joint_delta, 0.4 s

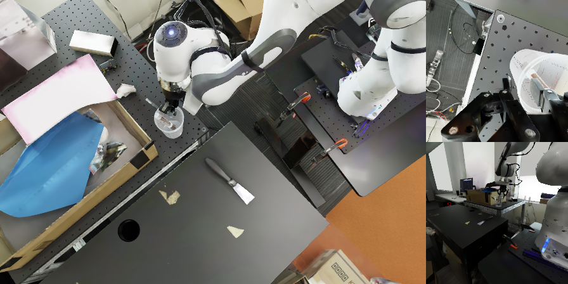R joints -33 21 7 -111 2 138 35, 578 -274 189, 10 4 -99, 90 43 11, 35. Camera 702 112 1131, -16 -23 -96, -83 55 0

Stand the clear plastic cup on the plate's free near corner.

R496433496521509409492499
